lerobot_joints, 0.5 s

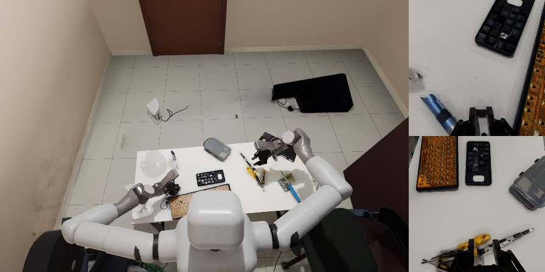R joints 93 62 -113 -72 45 -10 72, 437 -278 131, -6 61 -79, 100 8 -1, 28. L joints -73 73 114 -114 -58 15 -8, 364 174 23, 34 -56 -76, -85 -53 0, 16. Camera -116 24 1296, 54 -2 -84, -8 -100 -2
{"right_j1.pos": 93.3, "right_j2.pos": 61.7, "right_j3.pos": -113.5, "right_j4.pos": -72.2, "right_j5.pos": 44.8, "right_j6.pos": -10.2, "right_j7.pos": 71.8, "right_grip.pos": 40, "left_j1.pos": -73.2, "left_j2.pos": 72.8, "left_j3.pos": 114.4, "left_j4.pos": -114.0, "left_j5.pos": -57.9, "left_j6.pos": 15.3, "left_j7.pos": -7.6, "left_grip.pos": 23}

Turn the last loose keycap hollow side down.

{"right_j1.pos": 93.3, "right_j2.pos": 61.7, "right_j3.pos": -113.5, "right_j4.pos": -72.2, "right_j5.pos": 44.8, "right_j6.pos": -10.2, "right_j7.pos": 71.8, "right_grip.pos": 40, "left_j1.pos": -82.6, "left_j2.pos": 60.9, "left_j3.pos": 112.1, "left_j4.pos": -112.5, "left_j5.pos": -60.6, "left_j6.pos": 43.6, "left_j7.pos": -12.9, "left_grip.pos": 14}
